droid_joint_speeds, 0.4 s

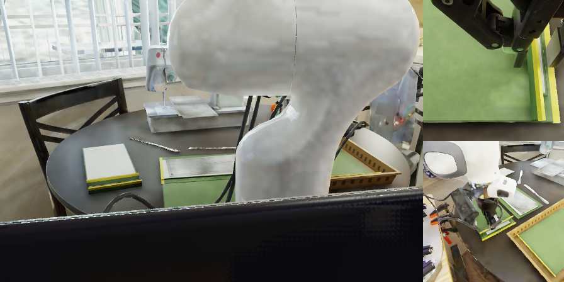R joints -12 13 -8 -159 17 172 -36, 338 -153 42, 0 0 -100, 1 -100 1, 27. Camera -407 143 433, 93 -14 -34, -15 -99 0

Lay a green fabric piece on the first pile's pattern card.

[-0.13, 0.08, 0.03, 0.07, 0.03, 0.00, -0.13, 0.69]
